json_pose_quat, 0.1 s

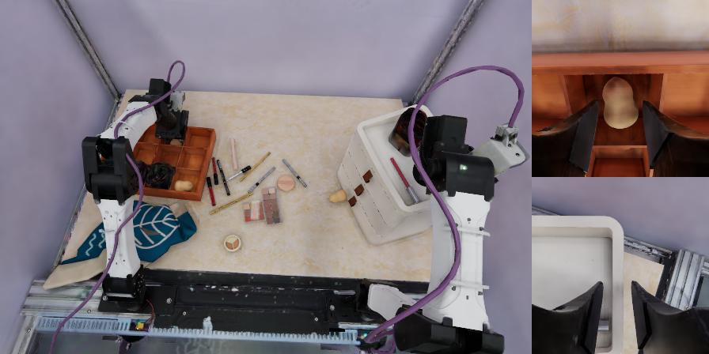R 214 -443 309, 25 -78 -58, -95 -31 0, 32. L 523 292 37, 41 -4 -91, -9 -100 0, 48. Camera -107 -40 894, 50 1 -87, 4 -100 1
{"right": {"position": [0.214, -0.443, 0.309], "rotation": [0.272, 0.720, -0.519, 0.372], "gripper": 0.032}, "left": {"position": [0.523, 0.292, 0.037], "rotation": [0.011, 0.977, -0.044, 0.209], "gripper": 0.048}}

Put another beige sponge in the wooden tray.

{"left": {"position": [0.513, 0.292, 0.052], "rotation": [0.008, 0.981, -0.046, 0.188], "gripper": 0.049}}
